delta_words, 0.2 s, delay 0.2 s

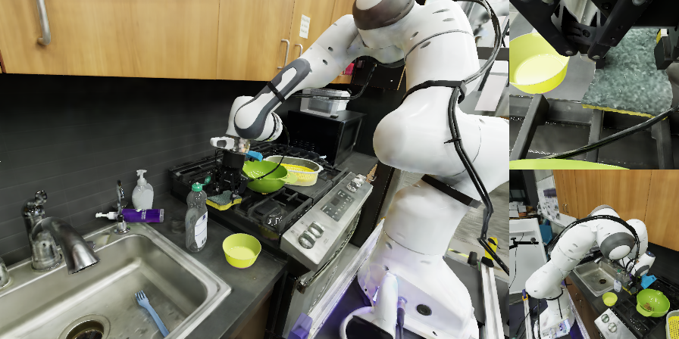R -55 432 742, -11 96 -25, -87 2 49, 48. Camera 687, 4 39 92, 99 -11 0

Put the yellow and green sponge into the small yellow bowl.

R right 60 up 9 near 78 tipaway 1 cw 17 tipright 1 close 40
